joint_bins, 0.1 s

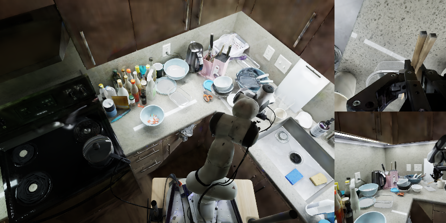R joints -12 24 -24 -109 15 139 -12, 543 -383 154, 11 -9 -99, 52 85 -2, 11. Camera -256 219 1456, 53 0 -85, 1 -100 0

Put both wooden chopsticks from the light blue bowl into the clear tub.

127 132 129 131 129 129 128 2
